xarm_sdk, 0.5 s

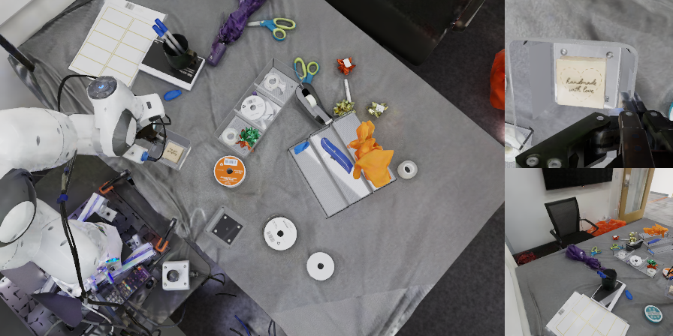R 331 94 119, 4 -15 -99, -31 94 -16, 3. Camera 264 -367 1351, 17 16 -97, 70 -72 0
arm.set_servo_cartesian([330.7, 94.2, 119.5, -170.9, -0.6, -161.9])
arm.set_gripper_position(28)

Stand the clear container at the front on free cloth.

arm.set_servo_cartesian([334.1, 94.5, 86.5, -170.7, -0.5, -162.6])
arm.set_gripper_position(4)
